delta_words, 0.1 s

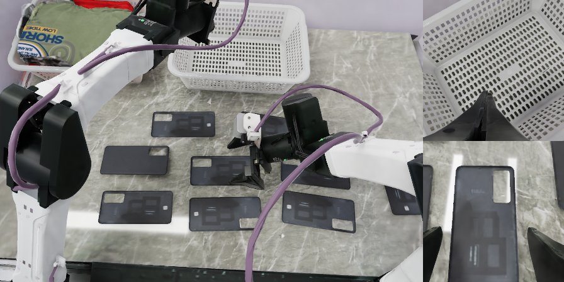R 52 651 280, -92 40 1, -1 -3 100, 86. L 3 511 562, 52 41 75, 81 4 -59, 1. Camera 702, 0 89 46, 100 0 0

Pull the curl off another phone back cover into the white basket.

R left 9 up 36 away 12 tipaway 7 ccw 1 tipleft 5 open 1 L right 1 down 52 away 27 tipnear 8 ccw 10 tipleft 1 close 1
